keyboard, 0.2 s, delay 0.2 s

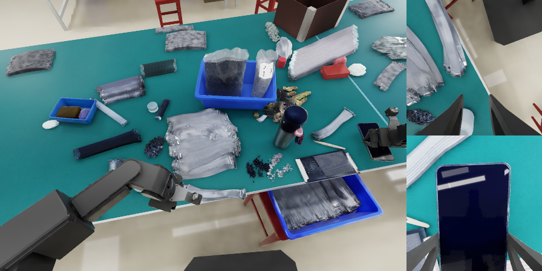R 649 727 411, 1 93 36, 100 0 -3, 80. L -120 646 176, 11 99 3, -29 6 -95, 32. Base. Camera 795, -4 85 53, 100 4 0

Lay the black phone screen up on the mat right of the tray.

R> d20 f7 w14 x13
